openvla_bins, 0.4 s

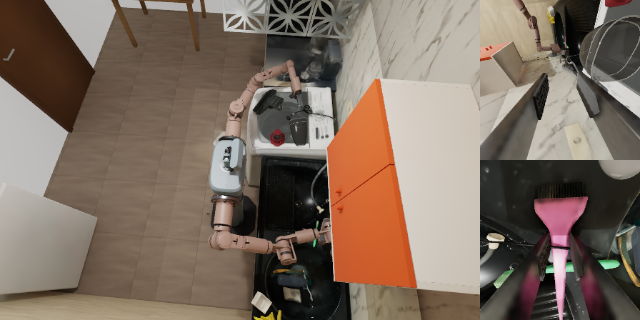R 549 507 1753, 17 45 88, -36 86 -37, 25. L 423 -378 1832, 20 96 -18, 11 16 98, 39. Camera 1826, 0 -39 -92

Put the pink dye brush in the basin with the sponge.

109 140 88 126 123 124 0 128 128 128 128 128 128 124
